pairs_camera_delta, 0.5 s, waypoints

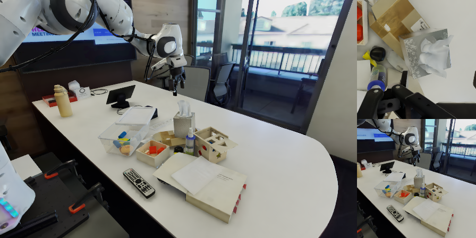R 2 -151 1032, 10 81 58, 45 -56 69, 88. Camera 645, -1 -90 -43

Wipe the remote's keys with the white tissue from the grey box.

position x=+13 y=+1 z=+31 rotation rx=+0.2 ry=+4.1 rz=+1.9
